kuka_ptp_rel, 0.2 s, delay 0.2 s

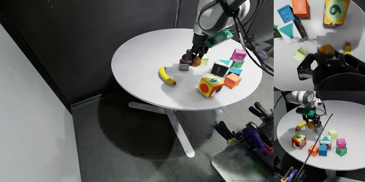R joints -2 27 4 -118 -5 147 2, 594 11 97, 1 -2 -100, -6 100 -2, 61. Camera 147 537 533, 66 -24 -71, -42 -90 -8

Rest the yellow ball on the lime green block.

PTP_REL {A1 -2.66, A2 2.96, A3 -0.68, A4 6.26, A5 0.48, A6 -3.02, A7 -3.72}
GRIP(21.5)
